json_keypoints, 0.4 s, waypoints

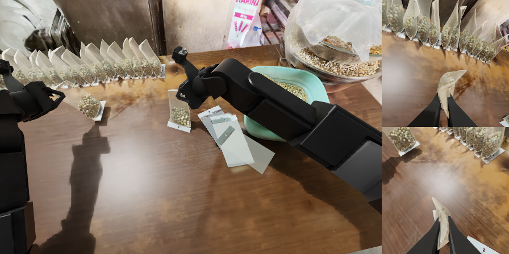R 545 51 132, 32 61 -73, 82 -56 -11, 9. L 537 395 138, 77 -11 -63, 20 -89 41, 7. Base. Camera 218 26 517, 50 -1 -87, -1 -100 1
{"right": {"points": [506.5, -21.9, 219.1, 532.8, 59.4, 133.6, 556.8, 43.0, 130.4]}, "left": {"points": [444.6, 408.9, 214.1, 539.4, 383.0, 143.9, 533.8, 407.4, 132.7]}, "base": [0.0, 0.0, 0.000]}

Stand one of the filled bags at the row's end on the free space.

{"right": {"points": [466.5, 3.9, 207.8, 492.1, 86.3, 123.4, 513.8, 72.6, 120.6]}, "left": {"points": [423.0, 437.4, 202.5, 519.3, 417.3, 132.9, 514.3, 437.2, 123.8]}, "base": [0.0, 0.0, 0.003]}
